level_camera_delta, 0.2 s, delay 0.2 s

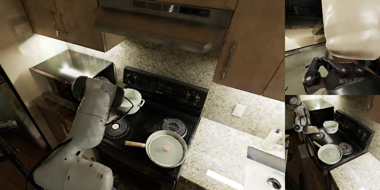R -460 1032 793, -60 61 52, 39 79 -48, 88. Camera 1097, 0 65 76, 100 0 0

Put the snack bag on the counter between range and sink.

R501518496496498499500
